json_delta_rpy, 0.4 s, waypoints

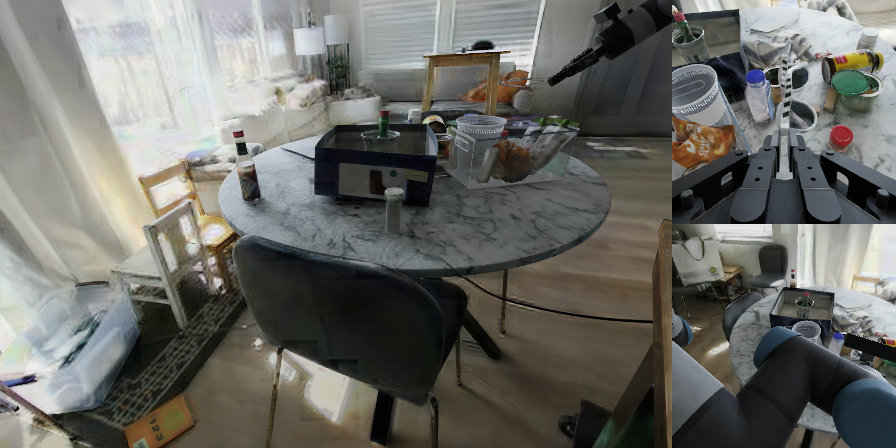R 437 -518 218, 74 27 -62, 29 -95 -7, 7. Camera 281 577 333, 58 -65 -48, -77 -64 -7

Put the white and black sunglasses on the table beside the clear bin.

{"arm": {"position": {"x": -8.6, "y": -10.5, "z": -138.9}, "rotation": {"roll": -3.5, "pitch": -3.1, "yaw": 4.0}, "grip": 0.00}}
